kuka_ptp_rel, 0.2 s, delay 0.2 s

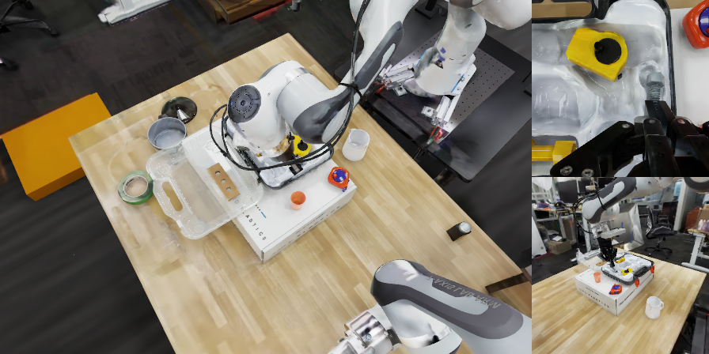R joints -7 44 4 -75 0 97 4, 637 -41 194, -36 8 -93, 18 98 1, 8. Camera 1001 268 1027, -30 -34 -89, -75 66 0

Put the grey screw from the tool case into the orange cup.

PTP_REL {A1 -0.04, A2 -0.02, A3 0.08, A4 -0.05, A5 -0.04, A6 0.05, A7 0.05}
GRIP(0.0)
